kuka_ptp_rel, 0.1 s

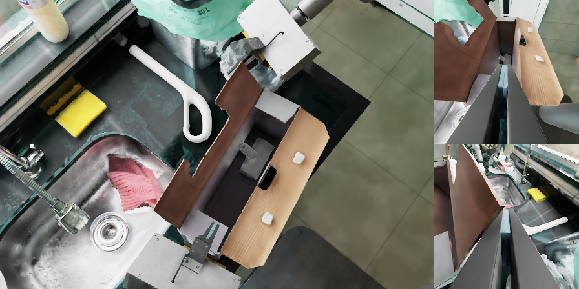R joints -4 58 141 49 6 51 -106, 587 -243 231, 26 78 -57, 95 -31 1, 0. L joints -128 -95 134 -116 -43 86 4, 416 33 249, 20 -80 -57, -97 -24 0, 0. Camera 357 86 940, 21 -25 -94, -76 -65 0

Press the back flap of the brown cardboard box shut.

R: PTP_REL {A1 0.63, A2 -0.45, A3 -0.19, A4 1.04, A5 -0.16, A6 -0.38, A7 0.24}
L: PTP_REL {A1 -0.29, A2 0.65, A3 0.36, A4 -0.67, A5 -0.32, A6 -0.16, A7 -0.72}
